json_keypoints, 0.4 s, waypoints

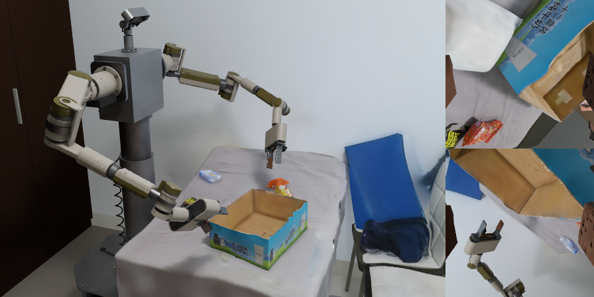R 545 -414 197, 22 87 -44, -77 -12 -63, 73. L 607 150 188, 13 -65 -75, 58 -56 58, 74. Camera 1032 -1676 937, -32 88 -34, 94 34 0
{"right": {"points": [518.3, -518.2, 250.2, 580.5, -408.2, 226.4, 509.4, -419.4, 168.3]}, "left": {"points": [592.1, 227.6, 277.9, 634.7, 123.5, 215.1, 580.0, 176.4, 160.3]}}

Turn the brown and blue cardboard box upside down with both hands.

{"right": {"points": [510.1, -521.9, 165.7, 602.4, -433.5, 151.9, 529.0, -413.0, 100.0]}, "left": {"points": [629.4, 170.6, 236.1, 689.6, 68.4, 186.6, 622.9, 98.1, 130.1]}}
